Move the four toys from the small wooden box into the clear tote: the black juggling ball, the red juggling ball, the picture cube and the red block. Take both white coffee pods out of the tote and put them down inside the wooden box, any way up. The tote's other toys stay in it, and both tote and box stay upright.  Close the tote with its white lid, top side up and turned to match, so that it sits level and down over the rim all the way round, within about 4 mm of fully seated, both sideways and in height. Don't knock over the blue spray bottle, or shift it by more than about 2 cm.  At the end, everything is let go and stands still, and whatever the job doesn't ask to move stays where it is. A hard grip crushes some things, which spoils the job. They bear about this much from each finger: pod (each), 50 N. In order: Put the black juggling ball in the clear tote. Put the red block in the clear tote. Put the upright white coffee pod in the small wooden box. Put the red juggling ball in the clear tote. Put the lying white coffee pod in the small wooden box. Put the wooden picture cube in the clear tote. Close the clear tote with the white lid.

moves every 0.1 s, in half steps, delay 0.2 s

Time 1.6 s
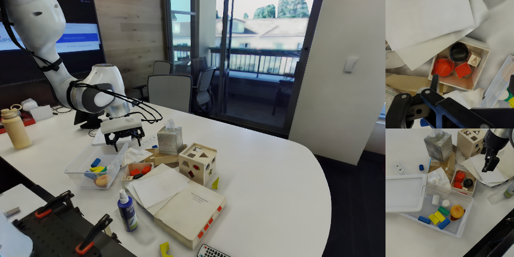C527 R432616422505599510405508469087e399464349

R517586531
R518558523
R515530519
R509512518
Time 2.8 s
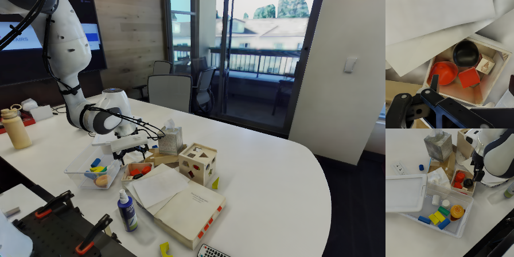C527 R433635428505599511406508466087e405478366

hold
hold
hold
hold
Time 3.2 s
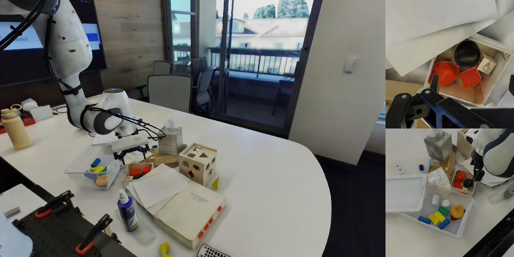C527 R433636428505599511407508466087e406478367

hold
R500514500494498497471
R500528500491494494471
R498548502483490491474
R498562502477488490483
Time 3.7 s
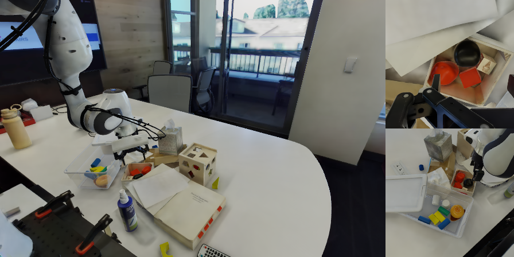C527 R433636428505599511407508465080e405479368

R500566502475486490492
R503566505476488488500
R510560504483492491500
R512554502489498492500
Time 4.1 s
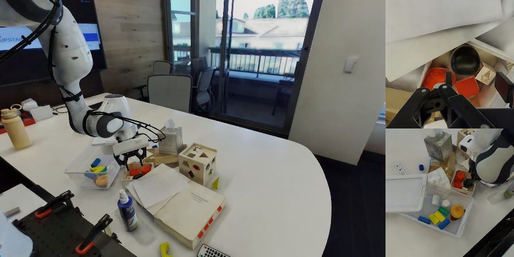C527 R432644428507600504409508458058e401484374

R514550498493500495500
R517546497495502495500
R514532498497502495500
R514528500
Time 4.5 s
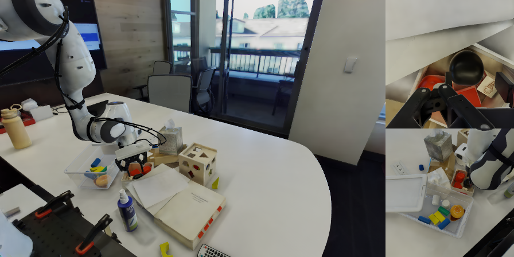C527 R432653429509600499411508455058e400491379

R514524502
R512524502
R512518502
R510518502
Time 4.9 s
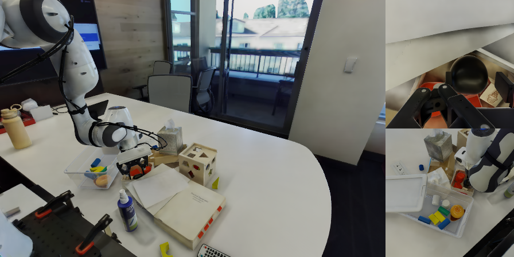C527 R433657428510600498411508455058e400495381

R510518502
R508518501
R508514501
R506512503
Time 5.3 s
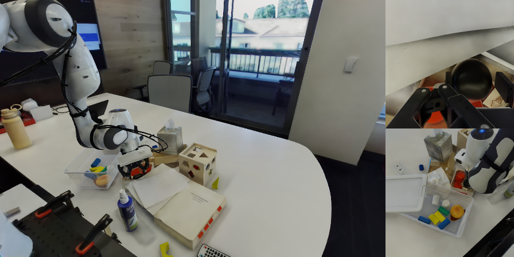C527 R433660428510599498411508455058e400498383

R506508503
R504506503
R504502503
hold
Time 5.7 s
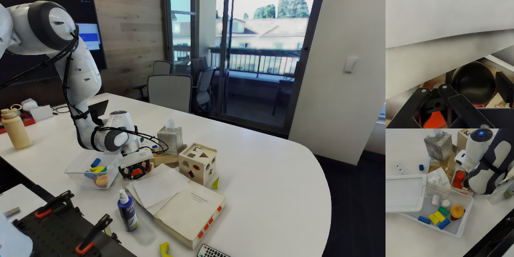C527 R434662428510599498411508455058e401499384

hold
hold
hold
hold
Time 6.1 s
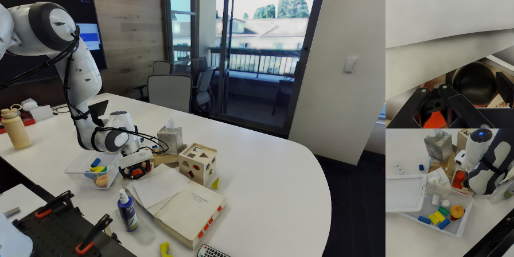C527 R434662428510599498411508455058e401500384

hold
hold
hold
hold
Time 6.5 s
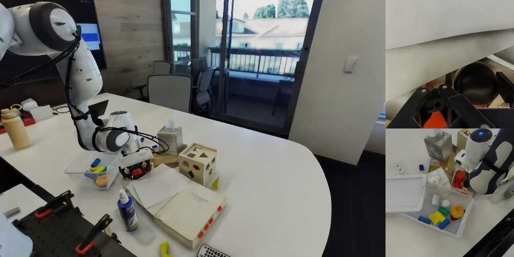C527 R434662428511599498411509456058e401500384

R500500500498500500460
R500500500498500500460
R500500500498500500460
R498500498498500500460
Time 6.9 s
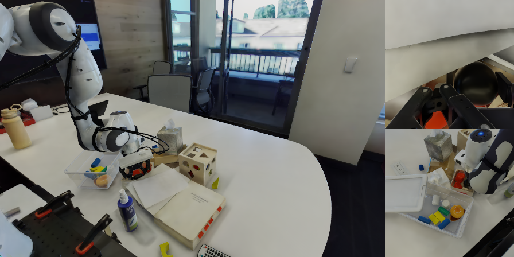C527 R434662428511599498411509456056e401500384

R498500498498500500460
R498500498498500500460
R498484500498500500460
R496470499
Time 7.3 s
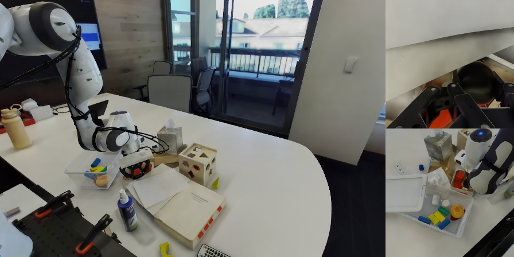C527 R434662429511599498411509456042e401500384

R492440499
R490410500
R487386496
R482370489
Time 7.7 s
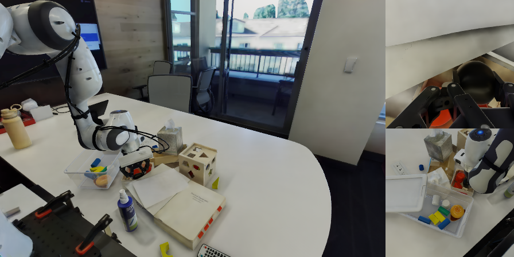C527 R434661429511599498411509456042e401499383

R468352485
R456338483
R420346493512502504490
R389360500524504504490
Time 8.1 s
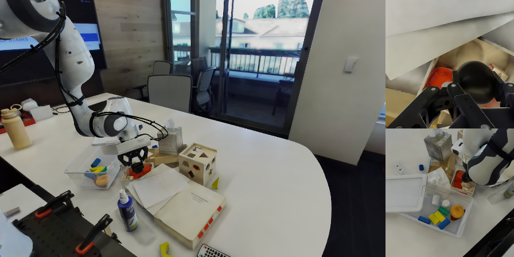C527 R434648432512599498411509456042e398489378

R355400504534506506490
R338436510541506507490
R329466516545506508490
R331482518547508508490
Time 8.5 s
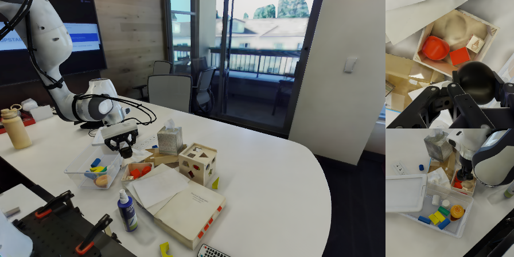C527 R419628438511599509410514458042e390475367

R343500529550510506490
R351514540552510507490
R388556554540508505490
R420594566526506500490
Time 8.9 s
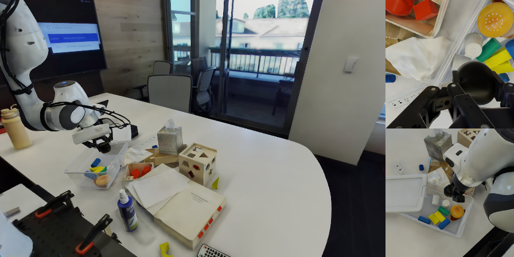C527 R392625443507594533408519465042e382475366

R469622576514506498490
R500634587509506497490
R515624582507504497490
R520608574507504497490
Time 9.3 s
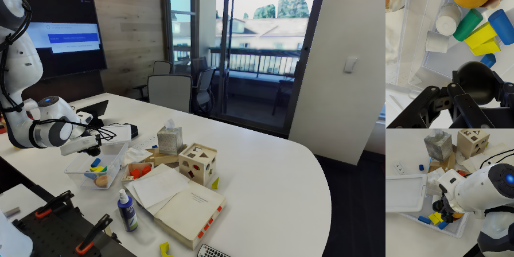C527 R378636450505590543407520469042e374487376

R520588562509504497490
R517572556509502497490
R515552543506502499490
R514538535506502499490
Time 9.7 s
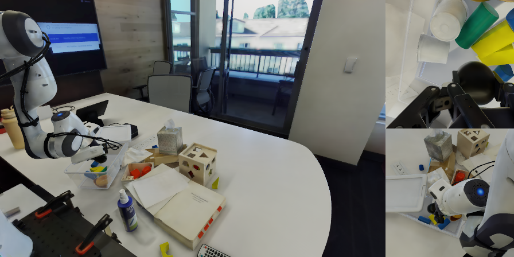C527 R379652459506590544407521470042e373503386

R512520526506502499490
R511508518
R508500512
R509496508
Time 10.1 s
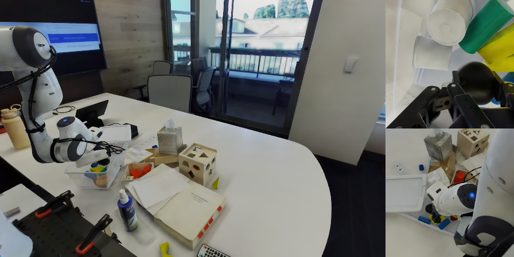C527 R379659463507589544407522470042e373510389

R509496506
R509496506
R510496504
R508498501
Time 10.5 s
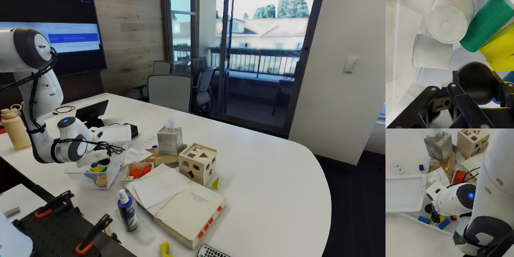C527 R379659464507589545407522471042e373511389

R504500501
hold
hold
hold
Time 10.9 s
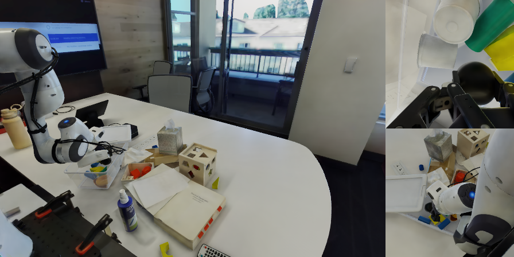C527 R381658464507588546407522472042e373511389

hold
hold
hold
hold
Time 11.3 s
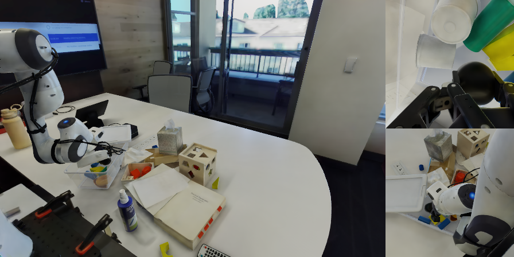C527 R380659464507588546407522472042e373512389

hold
hold
R500498500500500500517
R500498500500500500517
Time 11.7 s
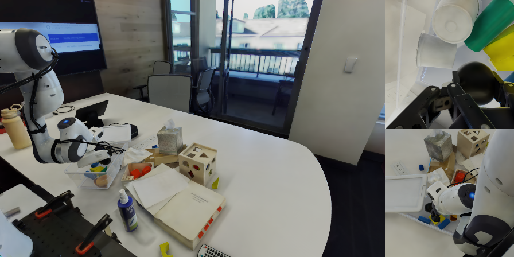C527 R380659464507588546407523471042e373512389

R500498498500500500517
R500498498500500500512
R500482490
R497466481
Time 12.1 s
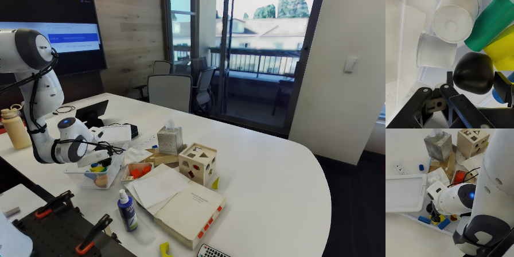C527 R380659464507588547407523471055e373512389

R494432463
R491400442
R499362419
R509336400
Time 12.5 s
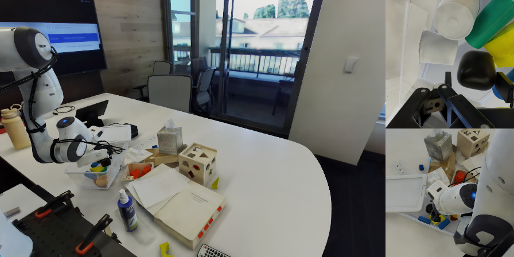C527 R380657464507588548407523472059e373511389

R554348393480482499487
R595368392464466498487
R639410406453456500490
R626438428462466500500
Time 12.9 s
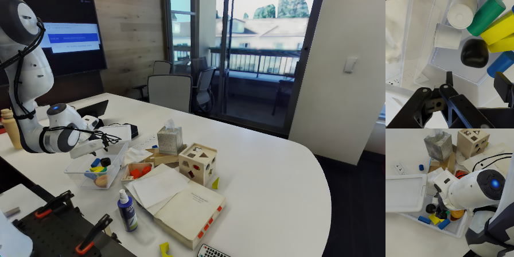C527 R382638456506588546408523467052e378492380

R633462441464464500500
R579482452472472499500
R584502459465462500500
R607514465458454499500
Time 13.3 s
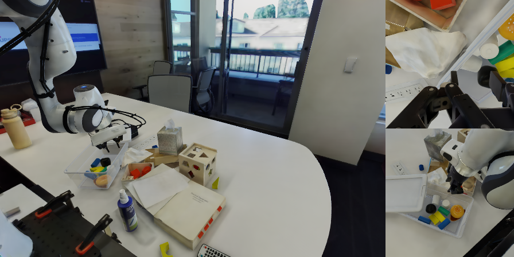C527 R402629449500595532415517450046e398479369

R614546472460456499500
R614580483468464499500
R571608489478478500500
R527626494486486502500
